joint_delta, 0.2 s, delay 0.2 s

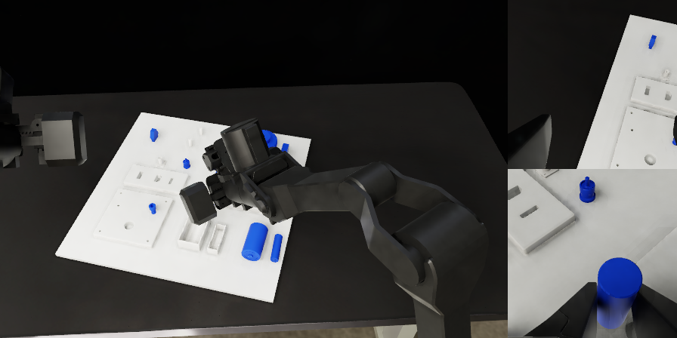R joints 30 114 67 8 1 1, 457 8 64, 68 38 -63, 48 -88 0, 14. L joints 0 70 75 -44 0 1, 357 252 287, 77 1 -63, 0 -100 -2, 57. Camera -120 -10 716, 68 -5 -73, -8 -100 -1

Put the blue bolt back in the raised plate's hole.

R481506478533501500495 L500500500500500500501
